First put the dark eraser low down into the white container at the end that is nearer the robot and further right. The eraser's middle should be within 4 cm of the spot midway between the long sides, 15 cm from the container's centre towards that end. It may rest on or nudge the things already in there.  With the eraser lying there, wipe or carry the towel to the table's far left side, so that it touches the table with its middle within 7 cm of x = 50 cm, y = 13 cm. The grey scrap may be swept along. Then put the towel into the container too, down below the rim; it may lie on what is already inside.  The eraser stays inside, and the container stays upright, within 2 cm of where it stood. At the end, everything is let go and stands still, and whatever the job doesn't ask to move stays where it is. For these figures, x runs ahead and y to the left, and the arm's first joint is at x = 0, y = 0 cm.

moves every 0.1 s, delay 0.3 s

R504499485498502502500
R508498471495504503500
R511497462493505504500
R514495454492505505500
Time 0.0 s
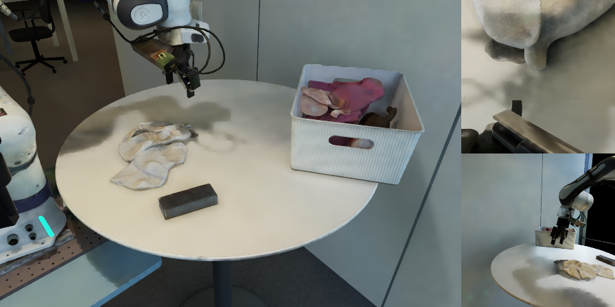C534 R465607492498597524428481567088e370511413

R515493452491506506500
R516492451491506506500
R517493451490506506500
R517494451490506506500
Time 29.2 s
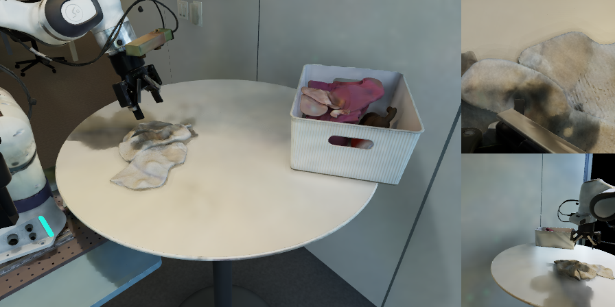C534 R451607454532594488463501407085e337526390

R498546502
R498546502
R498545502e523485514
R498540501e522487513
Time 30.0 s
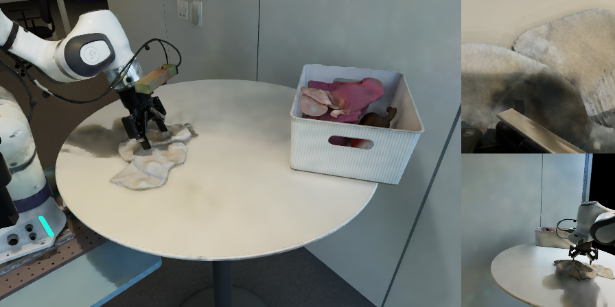C534 R452631455532594487466499406085e346518398

R495508498501500500460
R493509499501500501460
R492510500501500501460
R491511500501500501460
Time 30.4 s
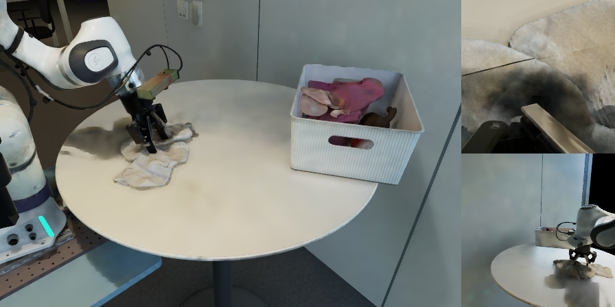C534 R453632455533594488466500406052e348517400

R490512500501500502468
R490512500501500502478
R490512501501500502481
R490512501501500502481
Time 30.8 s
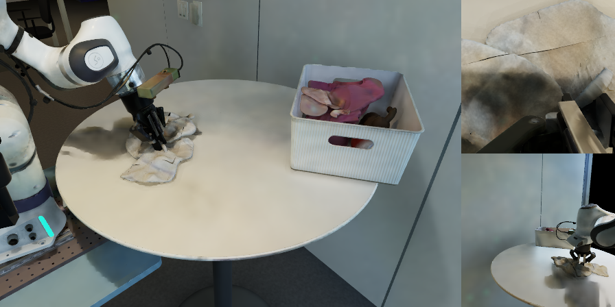C534 R454632455534593488466500406019e348517400

R490512501501500502481
R490512501
R490512501
R490512501
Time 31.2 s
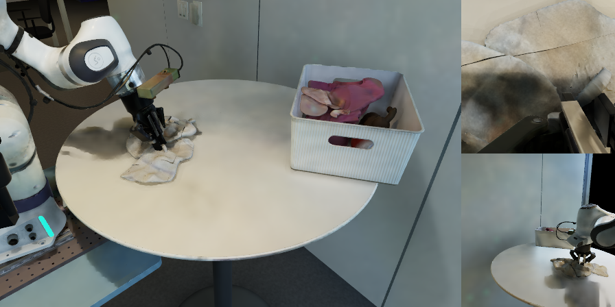C534 R454632455534593488466500406019e348517400

R490512501
R489505514
R488498527501499502490
R487496531
R487494541
R490492545500499502490
R492491550
R493493553499499502490
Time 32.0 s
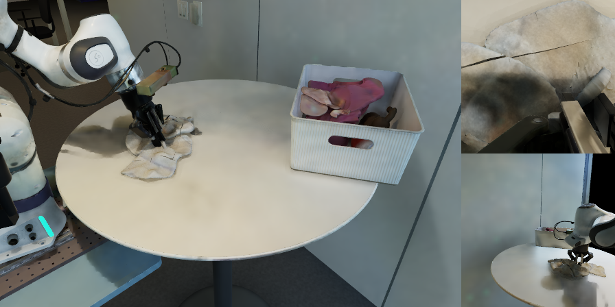C534 R452631462534593490468502405019e350516401

R494495555e535487524
R494497555499499502490e536488528
R495498541499500502486
R496498541498500502487
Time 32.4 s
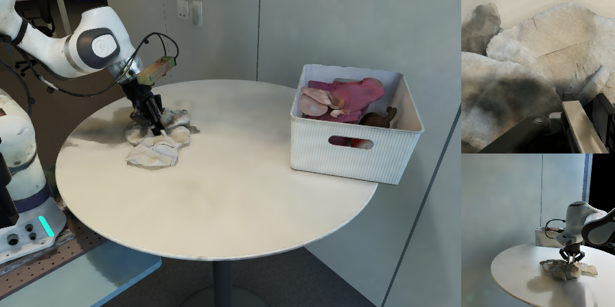C534 R450629475535593491470502405014e356514404

R495497543499500502487
R494496549499500502487
R495496539
R494497541
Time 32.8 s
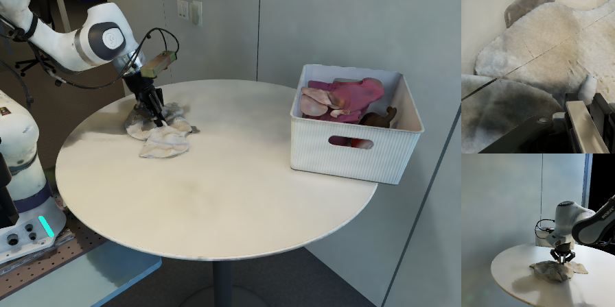C534 R449630487534594492472502404013e364511411

R494497543499500502490
R493496550
R494496540
R494496541499500501490
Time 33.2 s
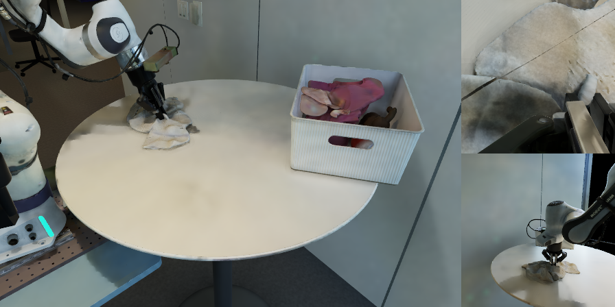C534 R449630498534594492473502404013e369510418

R494496543
R493495546499500501490
R493495539
R494495536
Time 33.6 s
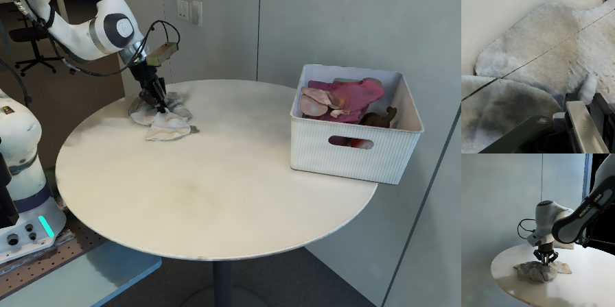C534 R448630509534594493475502403013e374510426

R495495531499500502490
R495494529
R494494526
R493494522
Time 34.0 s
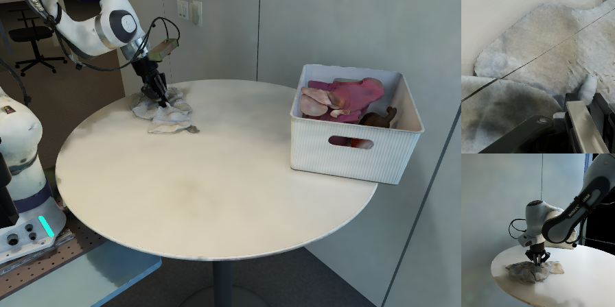C534 R447631519534594493476501403013e378510432

R493494519
R493493517
R493493515
R493493515
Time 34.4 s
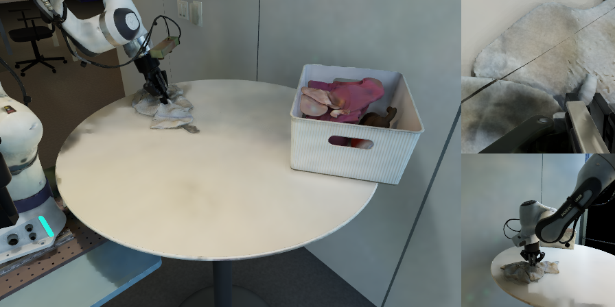C534 R447631525534594493477501403013e380511436

R493493514499501501490
R493492511
R493492509
R494492506
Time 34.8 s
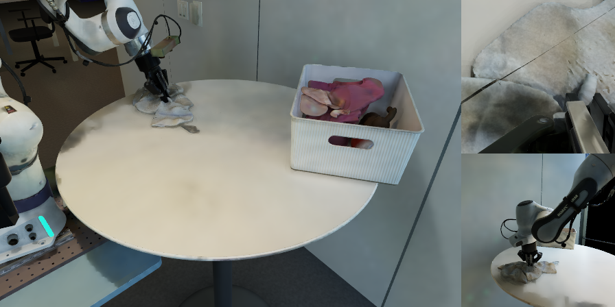C534 R447631528534594493477501403013e382512438

R494492505
R494492504
R494492504
R494493504
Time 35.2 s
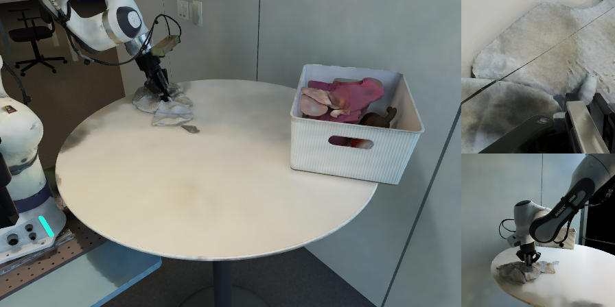C534 R447631529534594493477501403013e382512439

R495495502
R497497500
R499498498
R500499498
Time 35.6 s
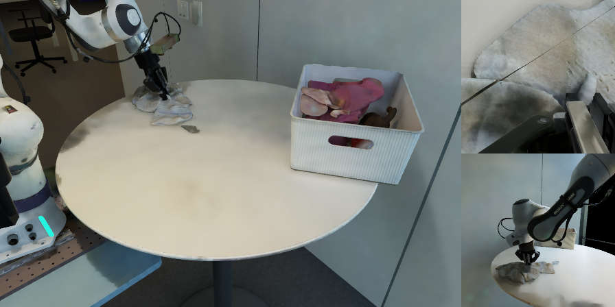C534 R445629531533594492476500403013e382512440

R501499498
R501499498
R501499498
R501499498
R501499498
R501499498
R501499498
R501500498
hold
R500501498
hold
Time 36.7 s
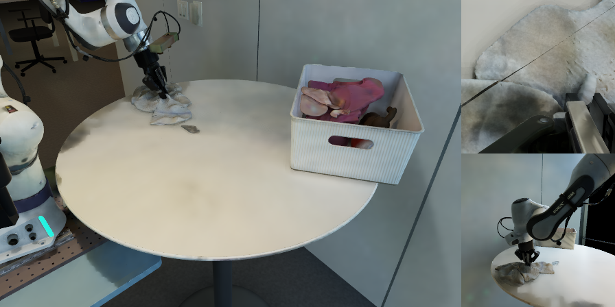C534 R445629531533594492476500403013e382512439

hold
hold
hold
hold
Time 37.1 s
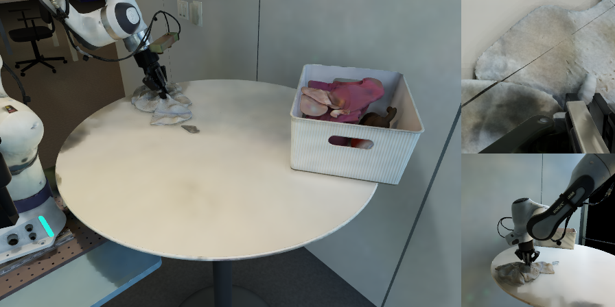C534 R445629531533594492476500403013e382512439

hold
hold
hold
hold
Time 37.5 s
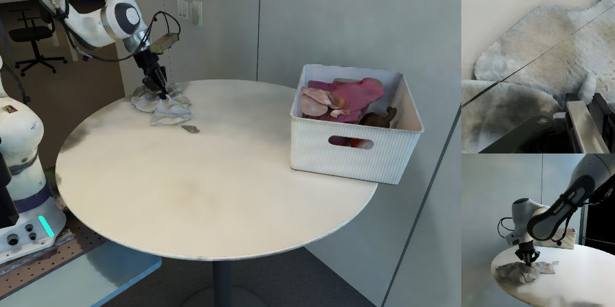C534 R445629530533594491476500403013e382512439

hold
hold
hold
R506482498501499499490
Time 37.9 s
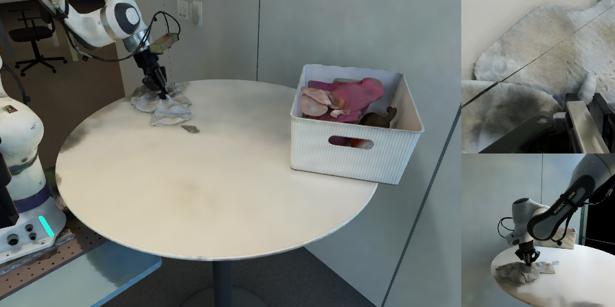C534 R445629530533594491476500403013e382512439

R511464494500499498490
R519445489500498498490
R523432485499498498490
R527427482499498498490
